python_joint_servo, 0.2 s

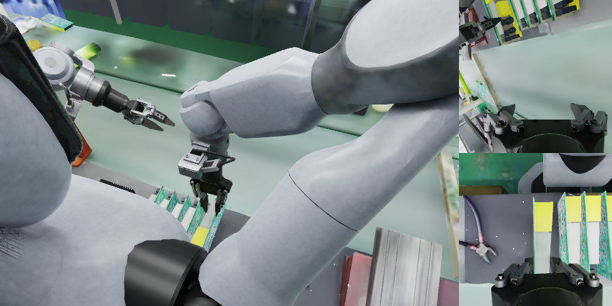R joints -101 -68 75 125 29 20 -58, 246 -88 103, -18 -3 -98, -1 100 -3, 26. L joints 103 15 -65 -119 36 -38 1, 407 102 177, 23 -76 -61, 27 65 -71, 89. Camera -60 -243 755, 59 21 -78, 34 -94 0
right.servo_j([-1.765, -1.180, 1.315, 2.186, 0.512, 0.350, -1.016])
right.gripper.move(0.026)
left.servo_j([1.797, 0.256, -1.127, -2.082, 0.633, -0.671, 0.015])
left.gripper.move(0.089)

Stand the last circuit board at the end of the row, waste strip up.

right.servo_j([-1.819, -1.221, 1.341, 2.210, 0.508, 0.291, -1.003])
right.gripper.move(0.000)
left.servo_j([1.766, 0.264, -1.097, -2.070, 0.631, -0.692, 0.000])
